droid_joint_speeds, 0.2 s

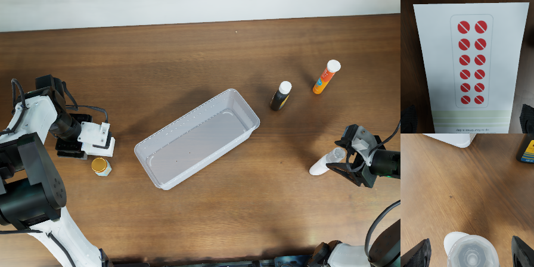R joints -42 89 57 -66 -45 -100, 253 -311 129, 38 60 -70, 84 -54 -1, 59. L joints 15 119 80 -54 4 113, 354 333 19, -2 -8 -100, -99 14 0, 79. Camera 36 25 893, 36 -1 -93, -5 -100 0

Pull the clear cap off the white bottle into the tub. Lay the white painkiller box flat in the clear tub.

[-0.01, 0.00, 0.00, 0.00, -0.01, -0.01, 0.46, 0.01, 0.00, 0.00, 0.01, 0.01, -0.01, 0.27]
